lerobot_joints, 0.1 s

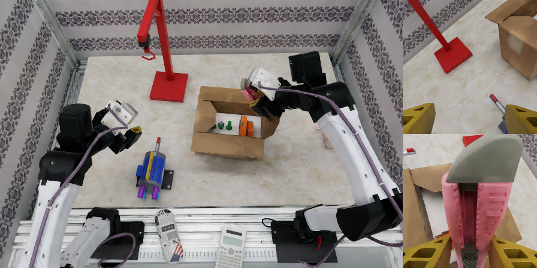R joints 17 77 87 -58 -23 -42, 307 -142 307, 47 55 -69, 86 -46 22, 29. L joints -5 46 58 -45 19 32, 247 217 290, 74 -41 -53, -62 -73 -30, 56. Camera -169 3 956, 49 2 -87, 0 -100 -2
{"right_j1.pos": 16.7, "right_j2.pos": 76.8, "right_j3.pos": 86.5, "right_j4.pos": -58.1, "right_j5.pos": -23.4, "right_j6.pos": -41.7, "right_grip.pos": 31, "left_j1.pos": -4.9, "left_j2.pos": 45.7, "left_j3.pos": 57.7, "left_j4.pos": -45.5, "left_j5.pos": 18.9, "left_j6.pos": 32.1, "left_grip.pos": 60}

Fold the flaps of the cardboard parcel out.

{"right_j1.pos": 12.1, "right_j2.pos": 71.8, "right_j3.pos": 74.9, "right_j4.pos": -55.3, "right_j5.pos": -28.7, "right_j6.pos": -48.5, "right_grip.pos": 0, "left_j1.pos": -5.4, "left_j2.pos": 45.7, "left_j3.pos": 57.7, "left_j4.pos": -45.4, "left_j5.pos": 18.9, "left_j6.pos": 32.1, "left_grip.pos": 61}
